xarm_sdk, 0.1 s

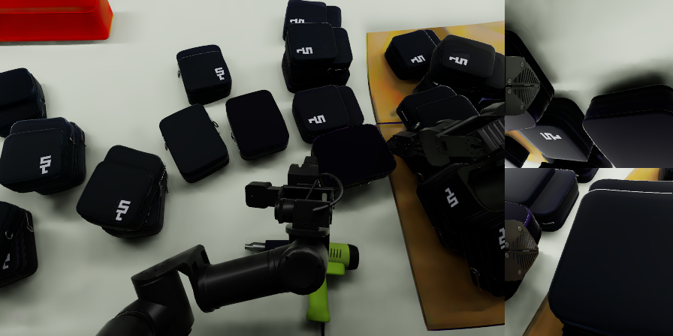R 524 -290 92, 40 29 -87, -76 -42 -49, 0. L 468 -91 81, 63 -28 -73, 77 6 64, 0. Camera 160 47 779, 39 1 -92, 3 -100 0
right.set_servo_cartesian([524.2, -290.3, 92.2, -150.6, 3.0, -59.3])
right.set_gripper_position(0)
left.set_servo_cartesian([467.9, -90.8, 81.3, 138.7, 14.6, 82.0])
left.set_gripper_position(0)

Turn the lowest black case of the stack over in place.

right.set_servo_cartesian([518.1, -280.9, 64.8, -150.8, 3.9, -58.2])
left.set_servo_cartesian([464.1, -97.2, 59.7, 138.6, 14.8, 81.0])
